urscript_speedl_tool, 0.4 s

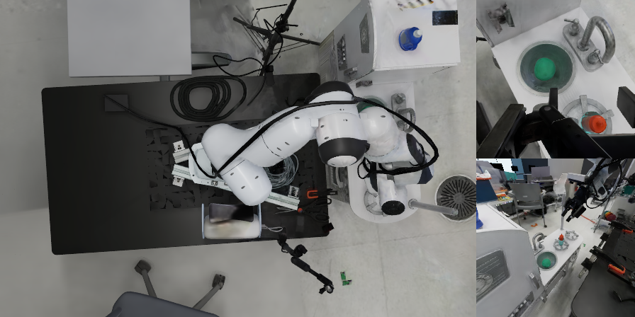R 626 1736 27, 28 80 53, 91 -4 -41, 60. Camera 2029, 5 100 0, 100 -5 0

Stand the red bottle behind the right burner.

speedl(in_tool([-0.193, 0.046, 0.095, -0.14, 0.31, 0.31]), a=5)
rq_move(82)
